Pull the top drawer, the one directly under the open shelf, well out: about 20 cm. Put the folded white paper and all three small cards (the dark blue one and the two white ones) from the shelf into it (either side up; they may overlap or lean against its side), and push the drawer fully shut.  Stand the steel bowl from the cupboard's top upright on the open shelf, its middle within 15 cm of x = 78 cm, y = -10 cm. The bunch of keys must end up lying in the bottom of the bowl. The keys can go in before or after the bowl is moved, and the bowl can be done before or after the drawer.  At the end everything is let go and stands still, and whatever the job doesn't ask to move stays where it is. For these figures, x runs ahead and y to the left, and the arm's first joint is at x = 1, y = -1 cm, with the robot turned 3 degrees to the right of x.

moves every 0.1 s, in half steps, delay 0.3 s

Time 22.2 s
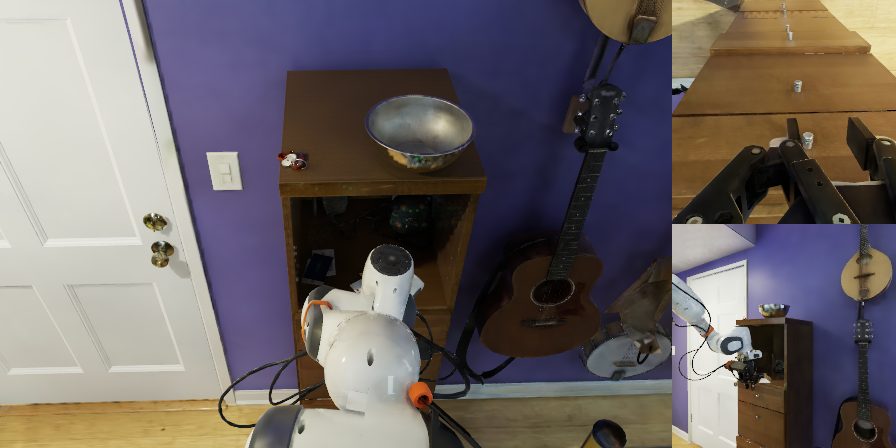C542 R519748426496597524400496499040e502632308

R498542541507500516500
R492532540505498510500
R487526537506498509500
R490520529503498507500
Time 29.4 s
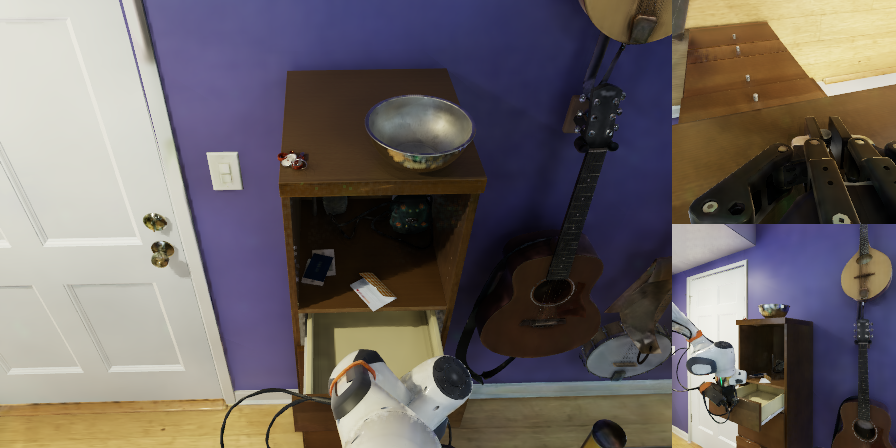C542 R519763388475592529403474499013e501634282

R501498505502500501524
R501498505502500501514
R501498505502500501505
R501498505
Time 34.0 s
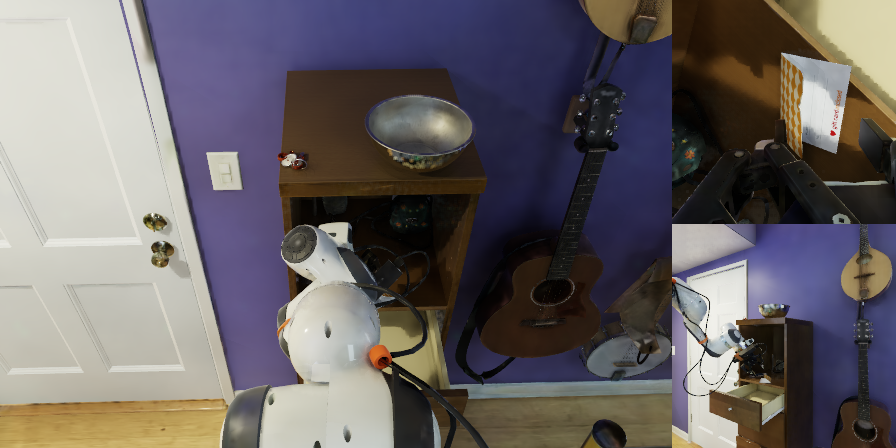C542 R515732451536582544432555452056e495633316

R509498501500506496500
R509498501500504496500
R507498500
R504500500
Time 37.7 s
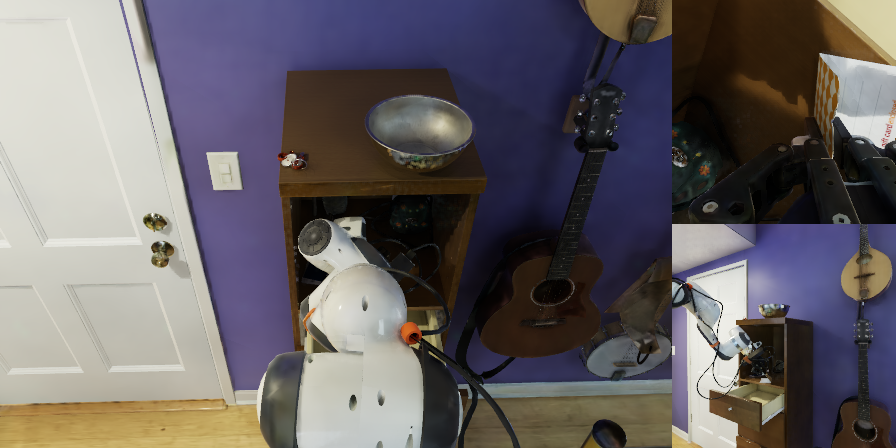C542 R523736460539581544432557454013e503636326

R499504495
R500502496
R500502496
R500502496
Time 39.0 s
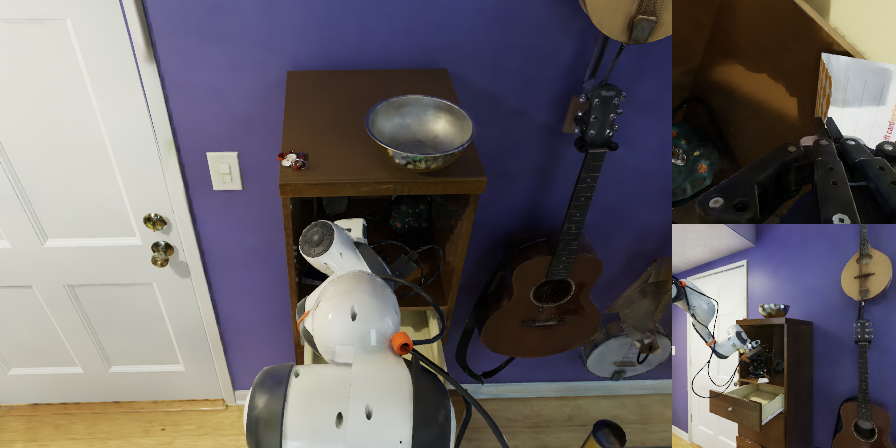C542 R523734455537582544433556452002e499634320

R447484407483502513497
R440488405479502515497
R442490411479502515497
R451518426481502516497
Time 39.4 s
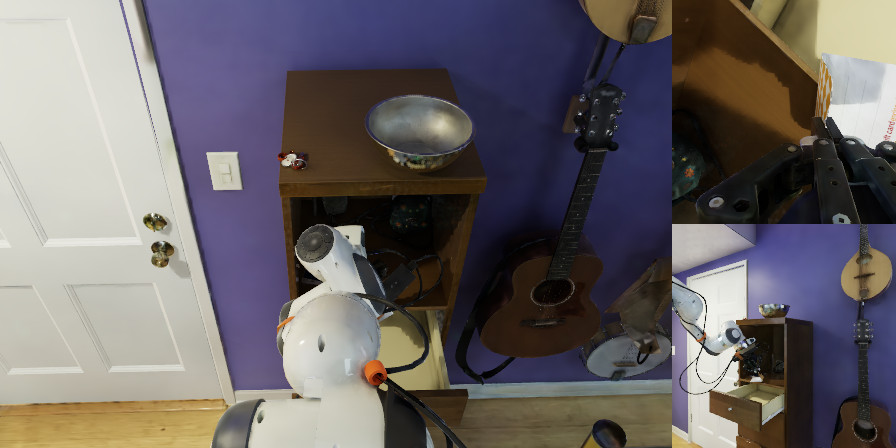C542 R518731444533586540430551449002e493633310

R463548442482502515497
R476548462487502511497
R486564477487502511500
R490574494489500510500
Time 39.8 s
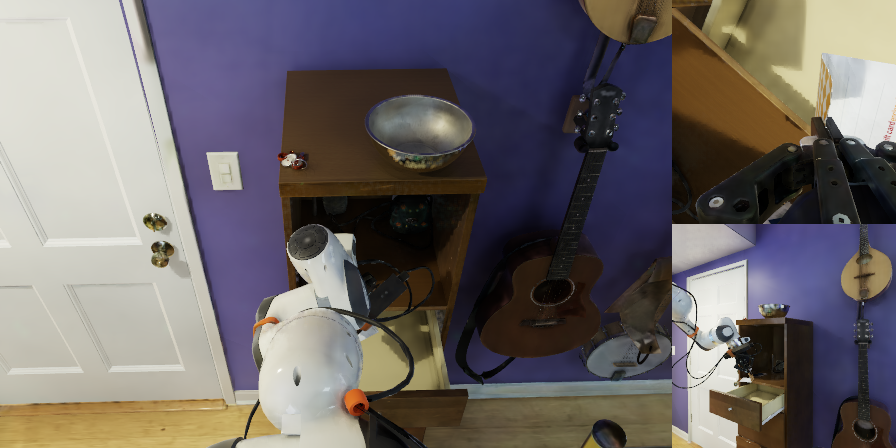C542 R511732433527591532427541445001e490632302

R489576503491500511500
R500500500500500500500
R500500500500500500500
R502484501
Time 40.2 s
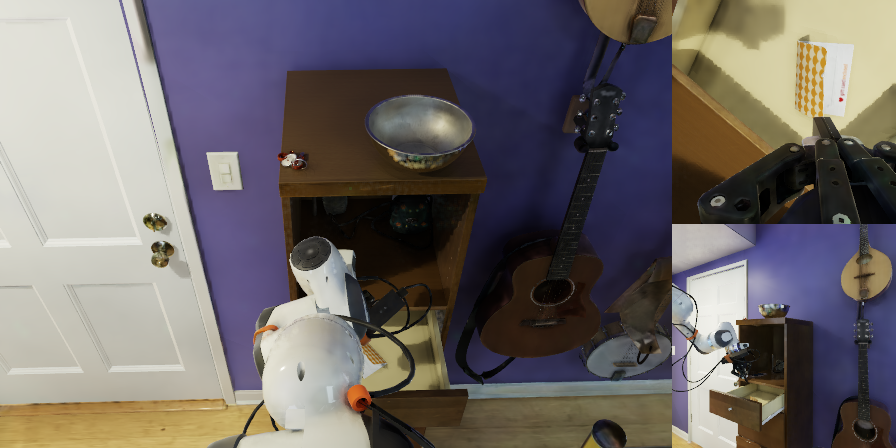C542 R509741428524594526425535443000e490632303

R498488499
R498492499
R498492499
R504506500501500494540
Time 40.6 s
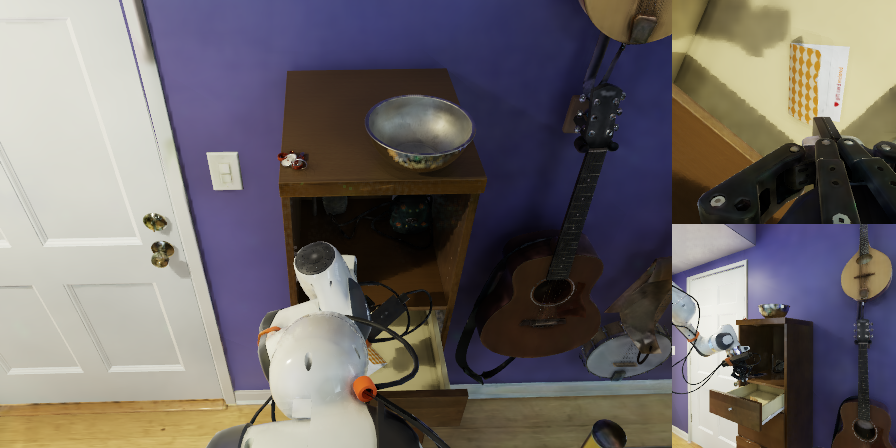C542 R509744428522594526425533443000e491632305

R511520502503502488540
R515534502505504484540
R519546504506508483540
R519552507507510485540
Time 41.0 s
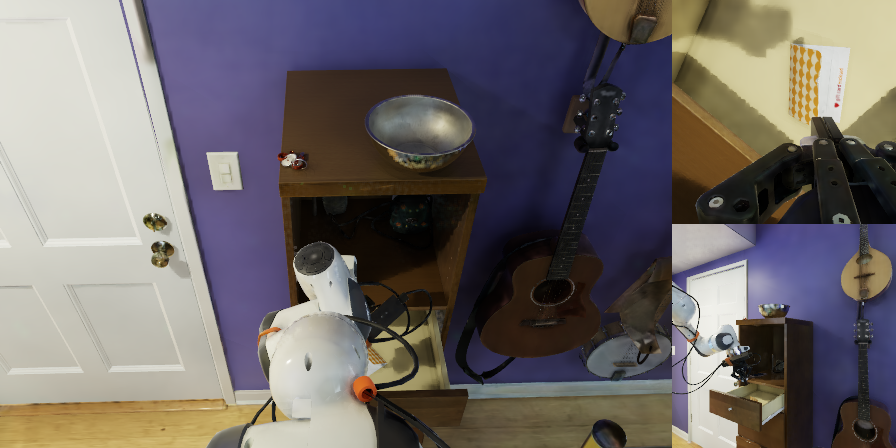C542 R510744428523594526426534442007e491632305

R519552511507510485532
R519552514507510488522
R518550516507508488513
R518548520506508494500
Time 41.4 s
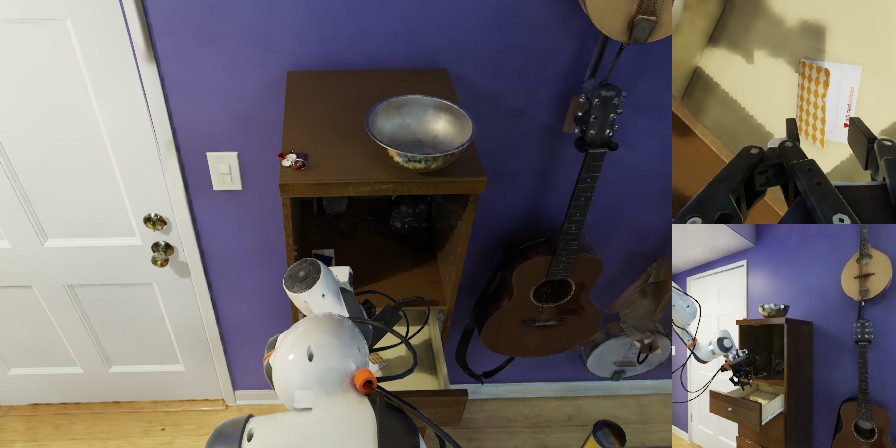C542 R513750427533590527429543444046e492633308

R518542525504506498500
R516534528504506500500
R512520531504506500500
R509514531504506500500
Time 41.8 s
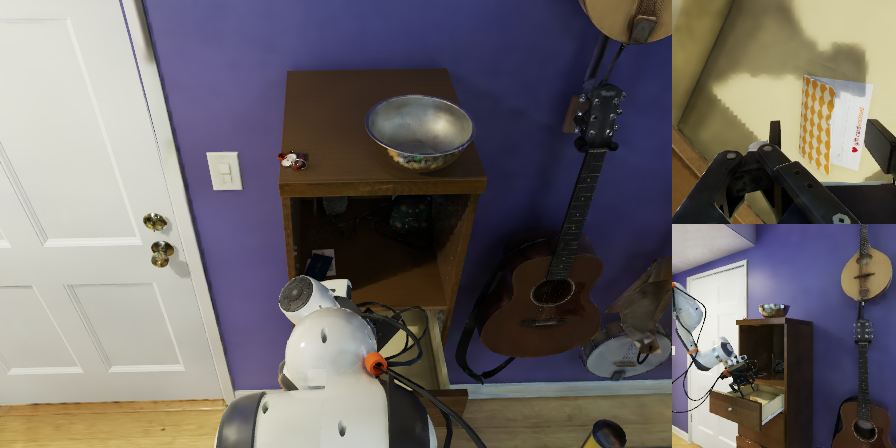C542 R516757427539588528431548446063e495633314

R506512532504504500500
R507512530504504500500
R510512530503504502500
R510514530503506502500
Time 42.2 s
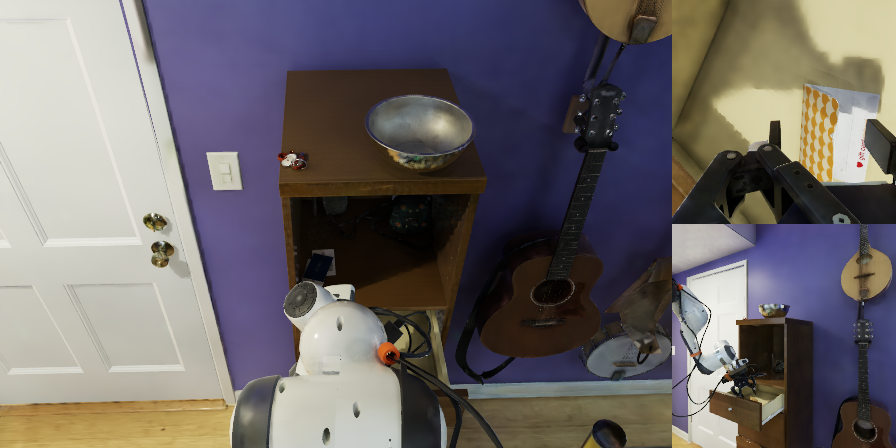C542 R518761428539588528431548446063e498634318

R510512530503506502500
R508508529503506502500
R506504525504504500500
R507500523504504500500
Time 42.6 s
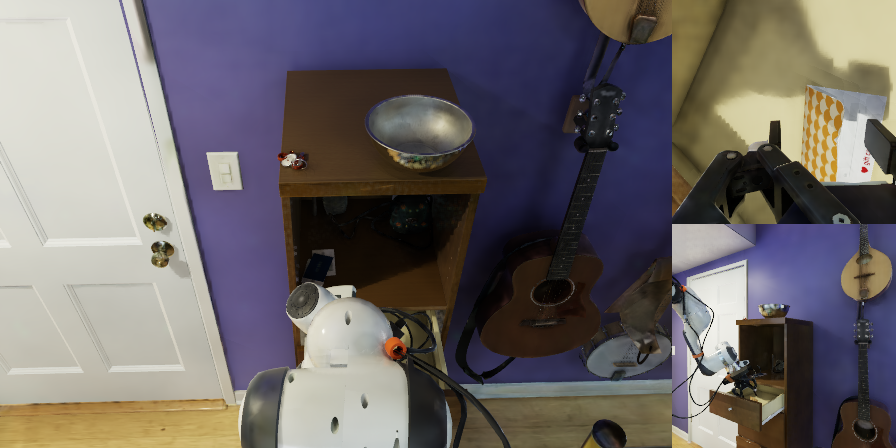C542 R519763429539588528431548446063e499634321

R505498522504504500500
R506496520504506500500
R505496522504506500500
R504498516504504500500
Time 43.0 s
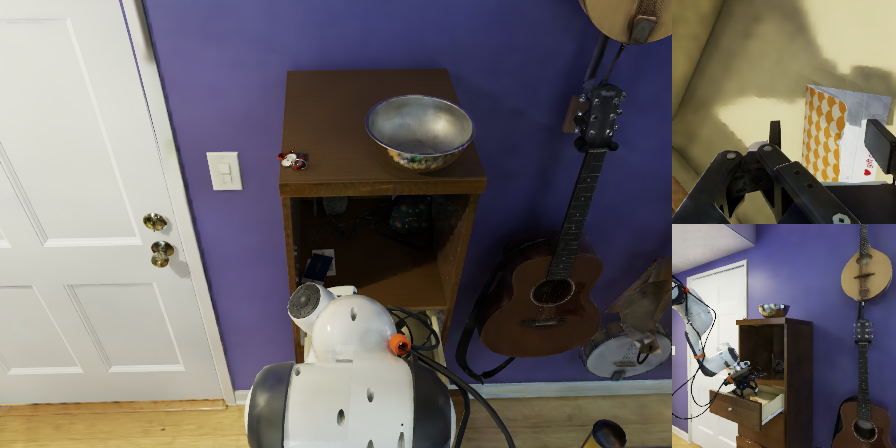C542 R519765430539588528431548446063e501635323

R503500511
R500502504
hold
hold
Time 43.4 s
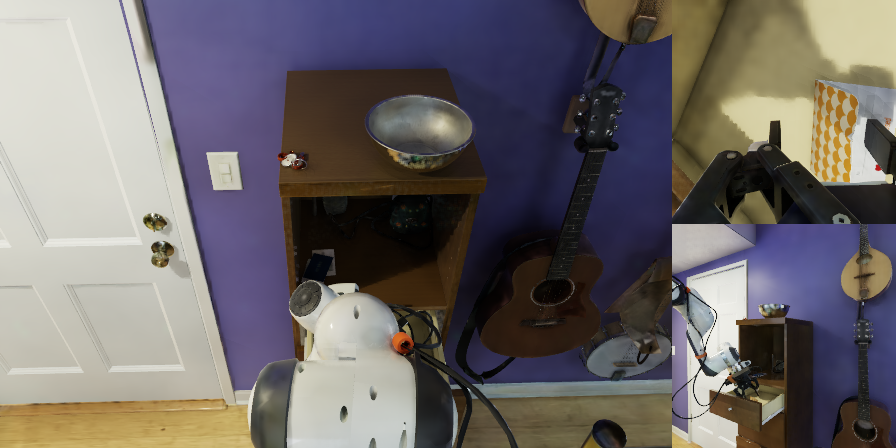C542 R520764432539587529430549448063e501635323

hold
hold
R502498497
R504498498
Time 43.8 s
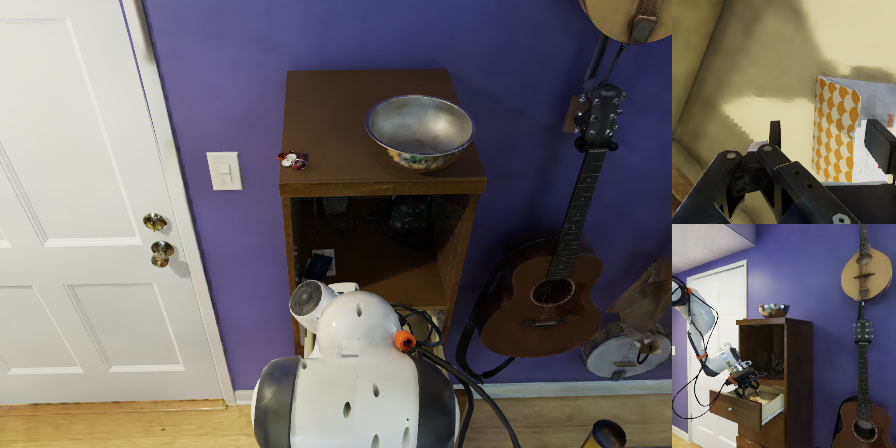C542 R520764433539587529430549448063e502635324

R502498497
R502498497
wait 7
R501498498500500500460
R501498498500500500460
R499500497500500500460
R499500497500500500460
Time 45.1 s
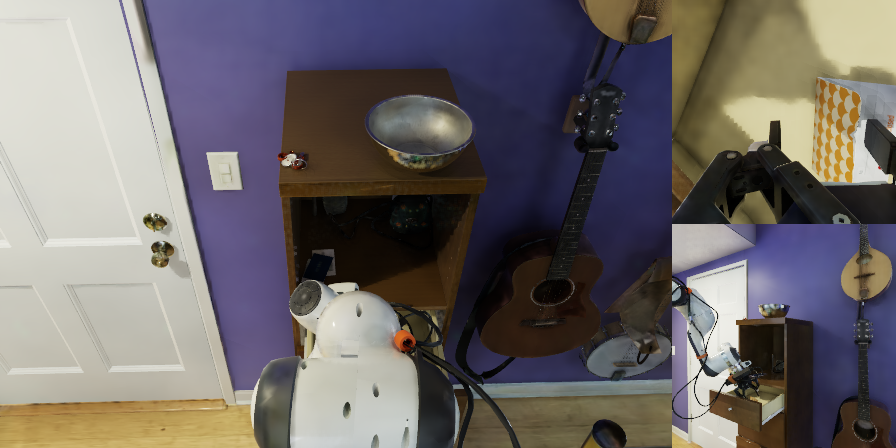C542 R520764432540587529430549448062e502635324

R499500497500500500460
R499500497499500502470
R499502497499500502480
R499502497499500502490
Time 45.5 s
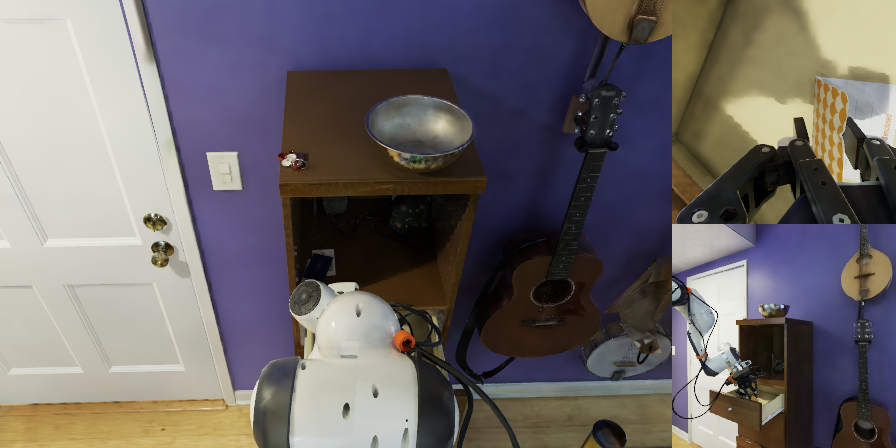C542 R520764433540587529430549448025e502635324

R498504496
R498508496
R498508496
R498508496
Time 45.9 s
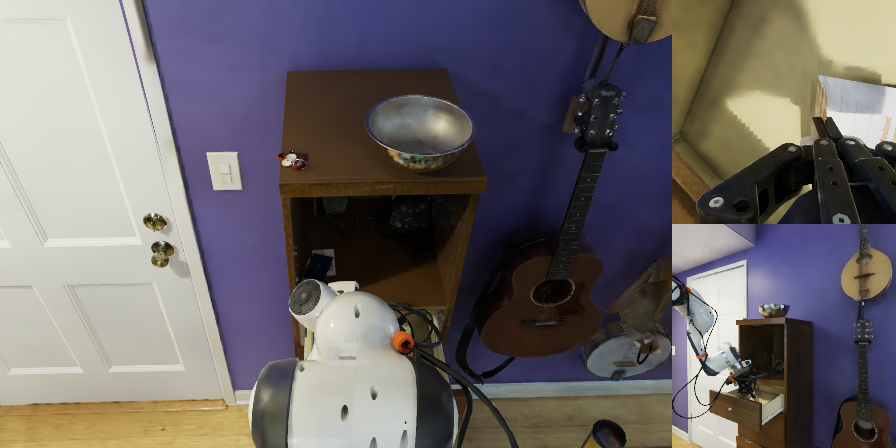C542 R520763433540587530430550449002e501635324

R498508496
R498508496
R498508496
R498508496
R494482491
R489458487
R480444479
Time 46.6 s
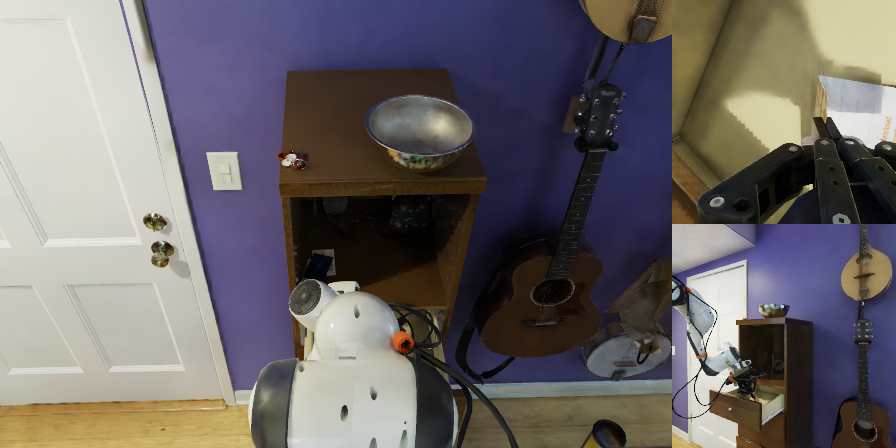C542 R520763433540587529430550449001e501635323

R472430476500498500499
R462444470500498500499
R458460465497498501499
R468476471
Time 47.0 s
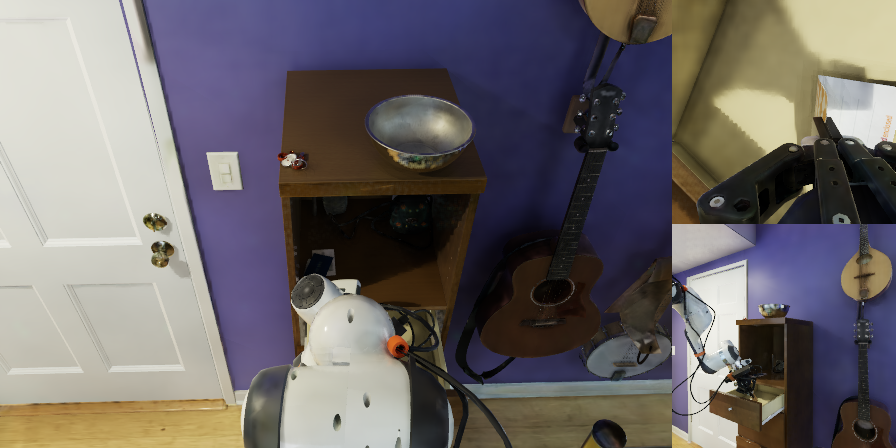C542 R518761431537589527428546448001e499634320

R480494483
R490506494
R493512500
R493514508
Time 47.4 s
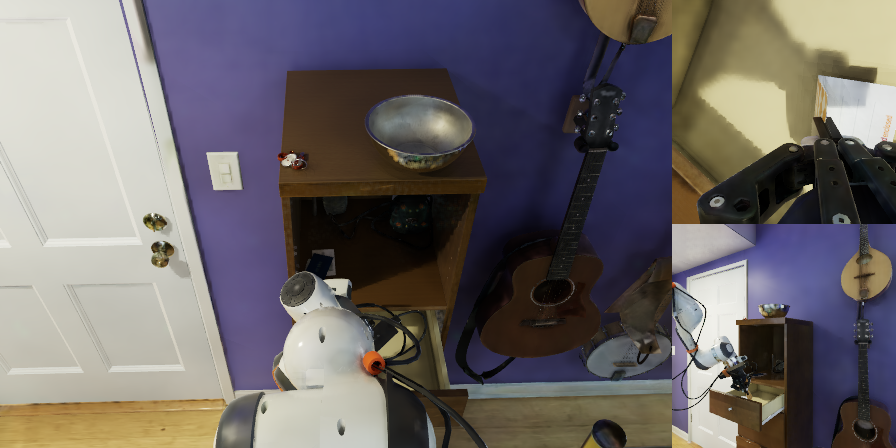C542 R513757426535590525427543447001e494633314

R494514513
R496514519
R495514520
R496512521
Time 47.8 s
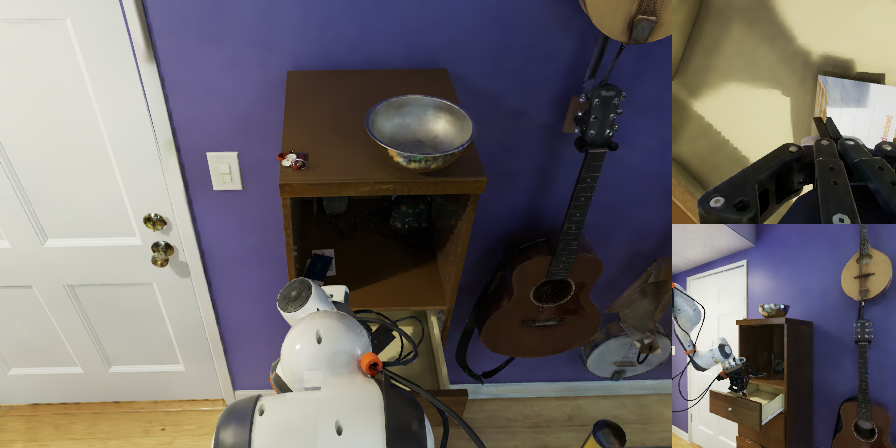C542 R512760423535590524427543446001e494633314

R495508523507500500499
R496504526506498501499
R494504525
R495502523
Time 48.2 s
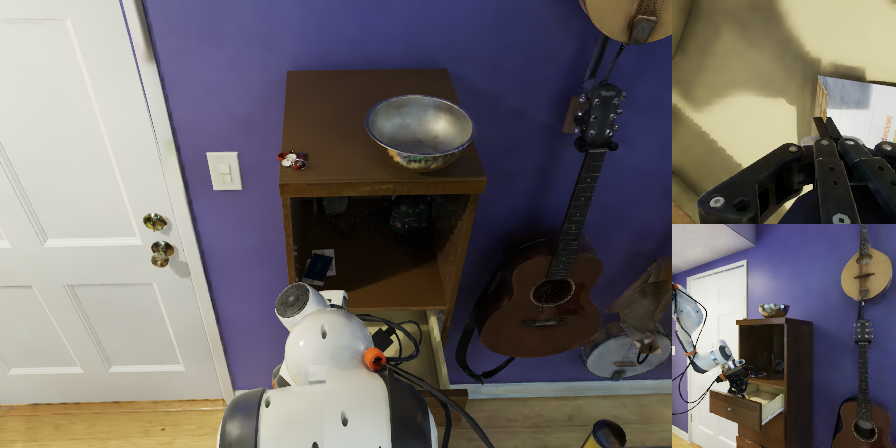C542 R511763423536590523428543446001e495633315

R495502523
R495502523
R495502523
R496502521
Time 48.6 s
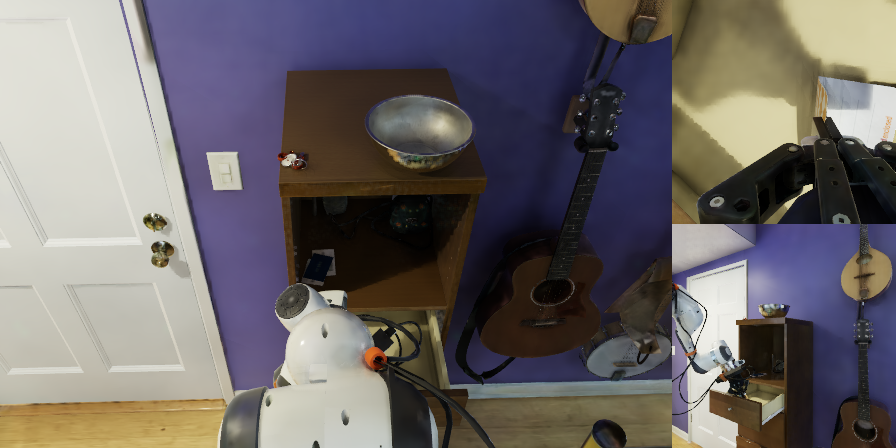C542 R512763423536590524427543446001e495633316

R497502517
R497502512
R499502506
R500502504
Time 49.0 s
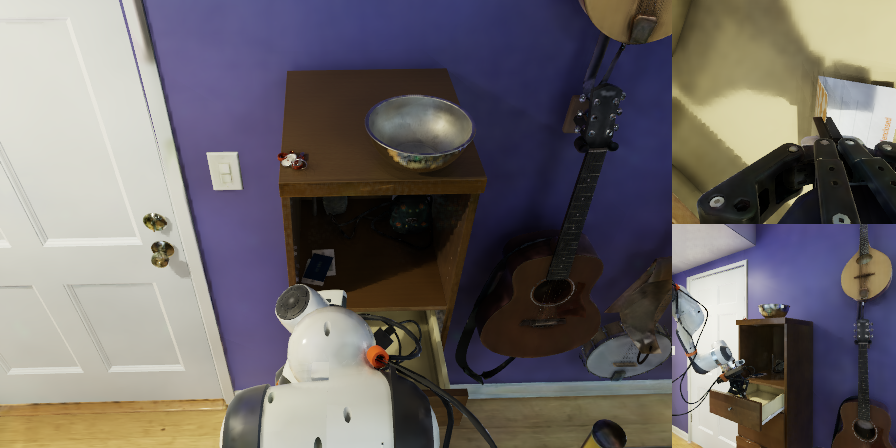C542 R511763424536590525428544446001e495633316

hold
hold
hold
hold
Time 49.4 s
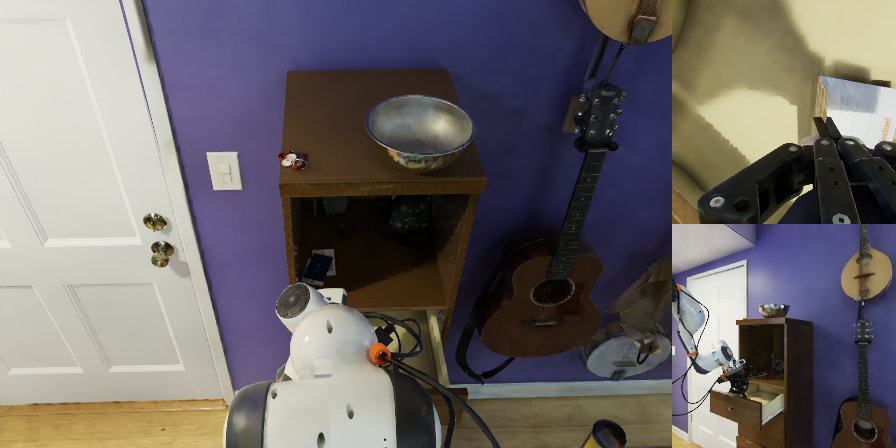C542 R511763425535590526428544446001e496634317

R500502500500502500540
R500502500500502500540
R500500500500502500540
R502494501501500498540
R502490504502500497540
R503488502502500497540
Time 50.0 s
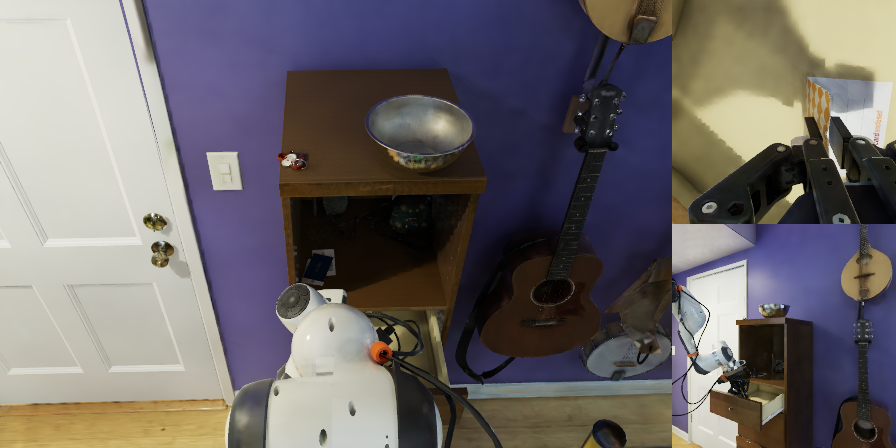C542 R511764425535590525427543447018e496634318

R503490499501500498540
R504492498499500497535
R503494495499500497525
R503494495499500497516
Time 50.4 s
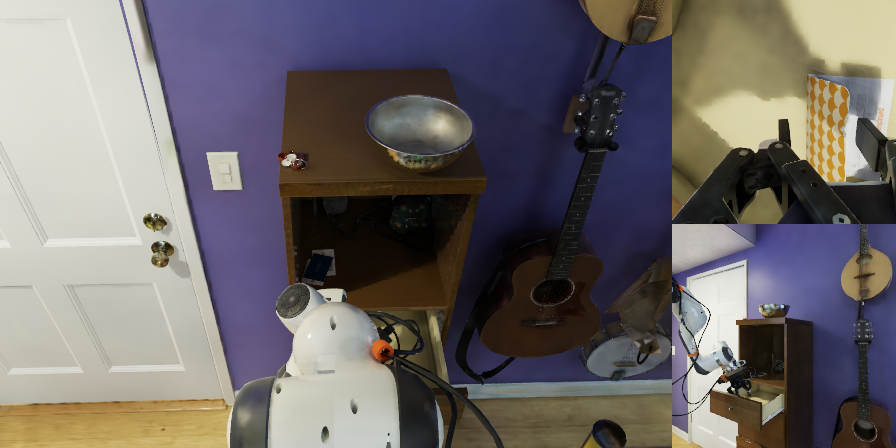C542 R510764426535590526427543447057e497634319

R503496495499500497506
R503496495
R502500492
R501500494
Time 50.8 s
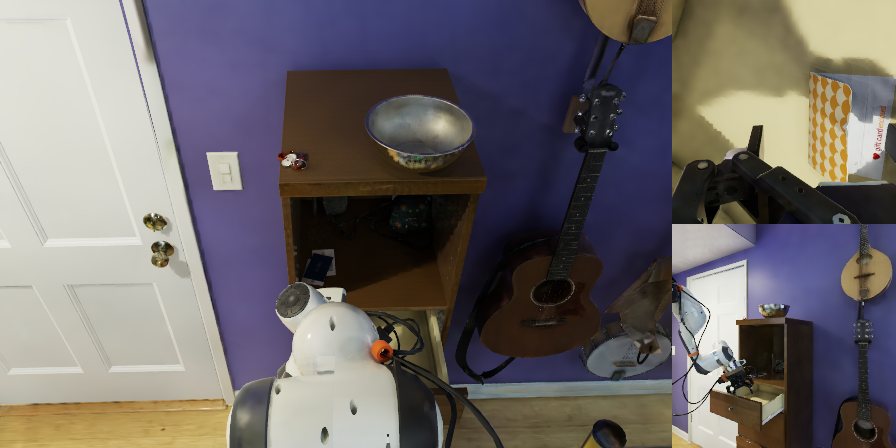C542 R511763426535590526427544447087e497634318

R501502494
R500502496
R499502495
hold
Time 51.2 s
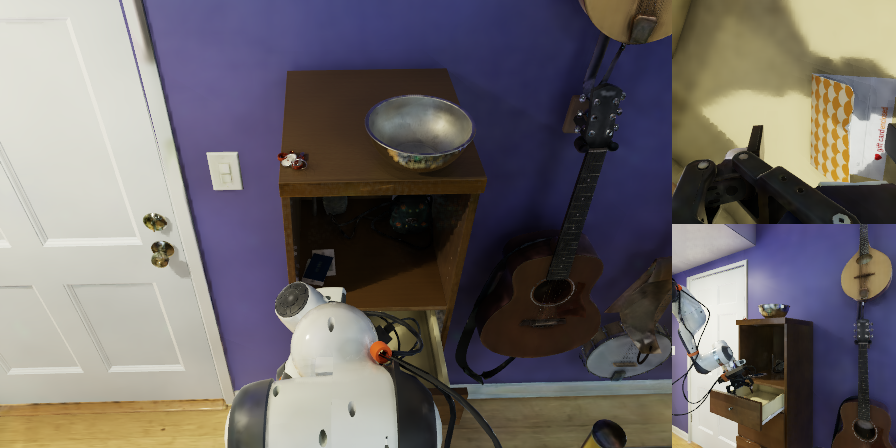C542 R511763426536590526428544447087e496634318

hold
hold
R493474496501500503500
R486450492502502504500
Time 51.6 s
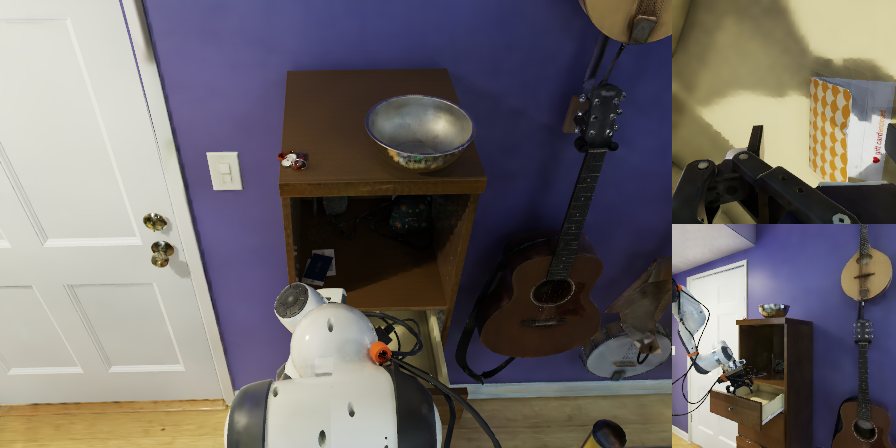C542 R511763426536590526428544447087e496634318

R484424492506508509500
R488408493512512512500
R495402497519518519500
R502400501525524524500
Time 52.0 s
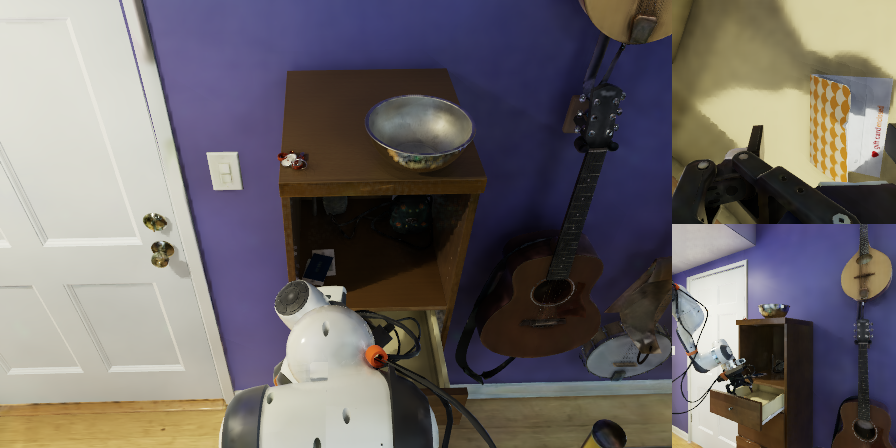C542 R510760425535590526427544448087e494633315

R506404506527526528500
R503406511530528532500
R499436509523518523500
R499466506514508515500
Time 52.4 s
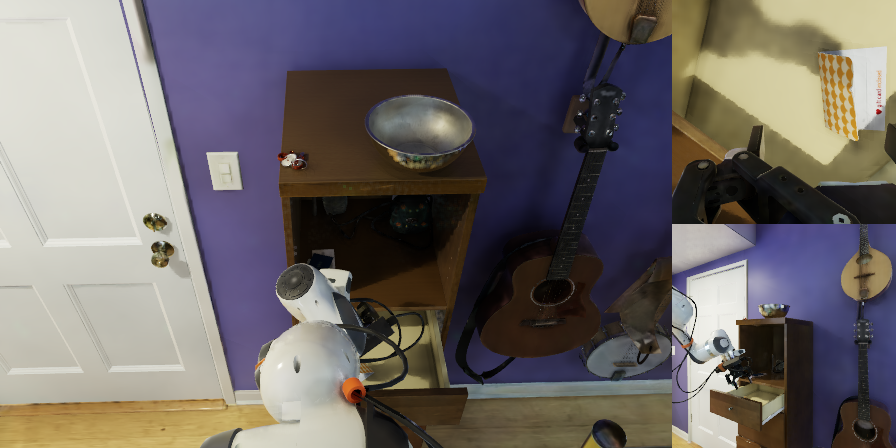C542 R509746426530590531418541460087e489633303

R496490502506502509500
R495502504503500507500
R494506506503498507500
R496504507503498507500
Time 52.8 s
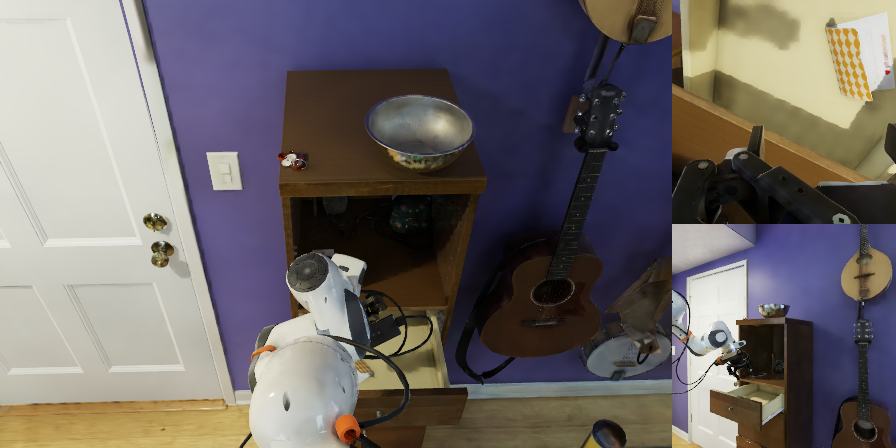C542 R510735427526589537411537473087e487633295

R497504505501498505500
R499504506
R499502506
R497504505
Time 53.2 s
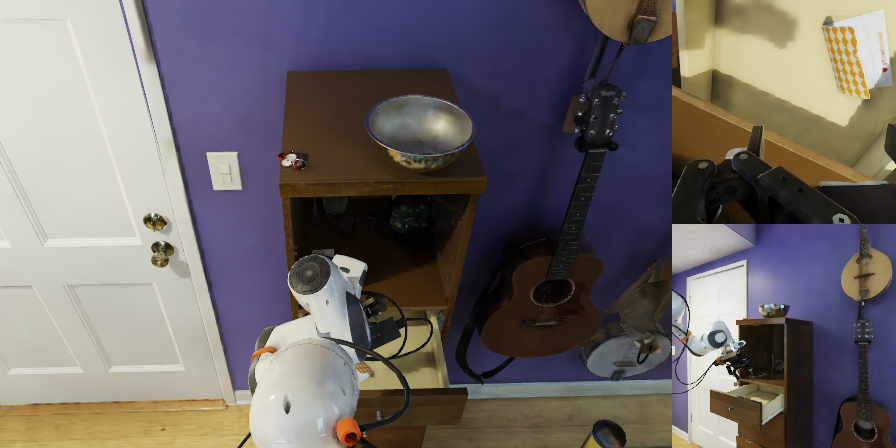C542 R510736427524589538410536473087e487633294

R498502503
R498502503
hold
hold
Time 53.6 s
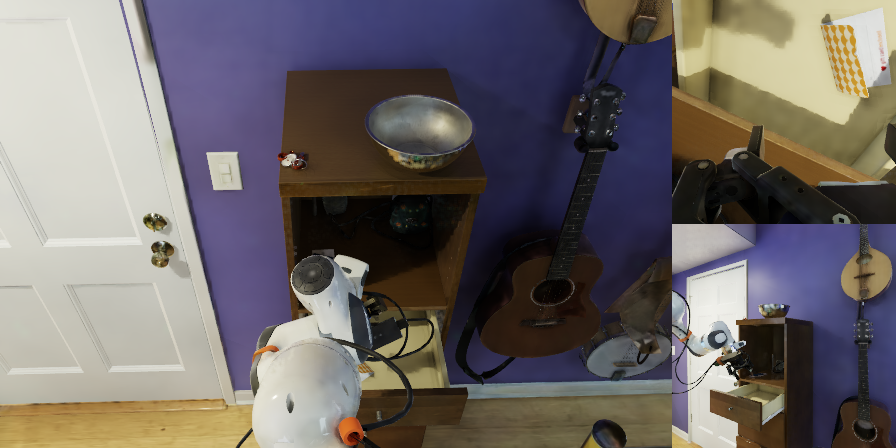C542 R510736427523589539410535473087e488633295

R501498503
R501496503
R501496503
R501498503
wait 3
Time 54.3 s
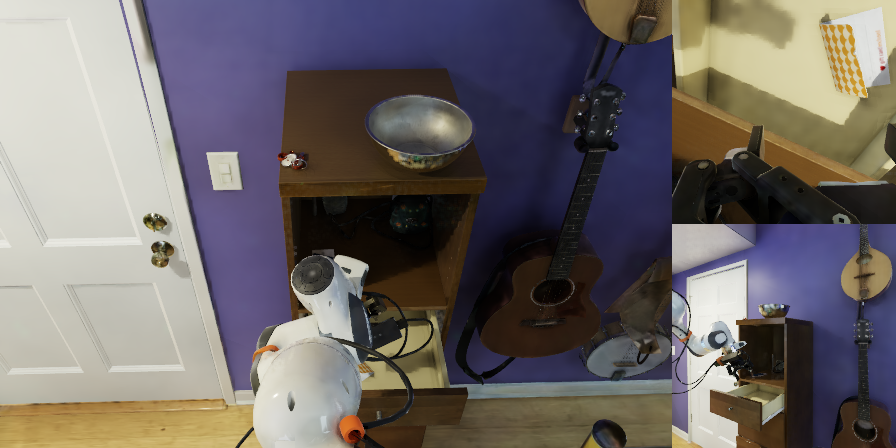C542 R509736427523589539410535473087e488633295

R505500531506506506500
R508498561513514513500
R511500582517518518500
R515504595518522520500
R515506603519524523500
R513506602519524523500
